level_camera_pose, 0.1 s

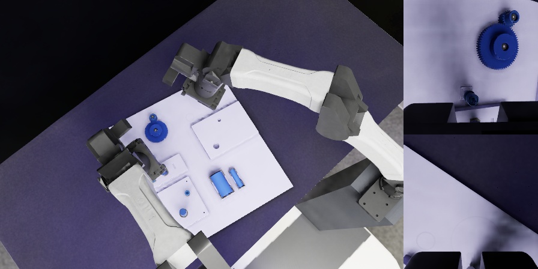R 27 860 353, -21 97 12, 45 -1 89, 0. L -104 845 166, 16 91 39, 77 -36 53, 10. Camera 880, 0 95 30, 100 0 0
R507715338479597512545499589000 L474711291516591539577464553010

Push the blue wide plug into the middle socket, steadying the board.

L472712292512591540577466554000
